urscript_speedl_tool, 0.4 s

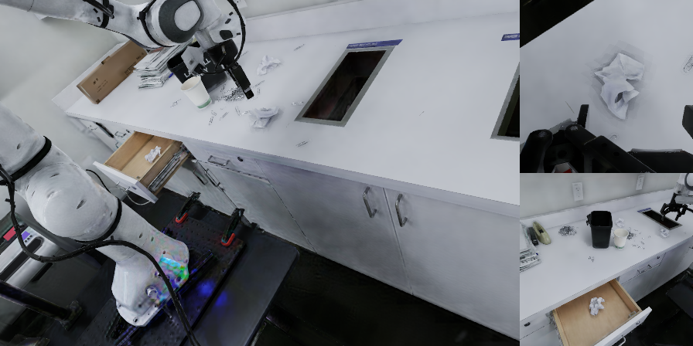R -244 427 793, -1 100 1, -39 -1 92, 88. Camera 548, -31 66 69, 91 42 0

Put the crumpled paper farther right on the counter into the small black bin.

speedl(in_tool([-0.001, -0.001, 0.000, 0.00, 0.00, 0.00]), a=5)
rq_move(0)
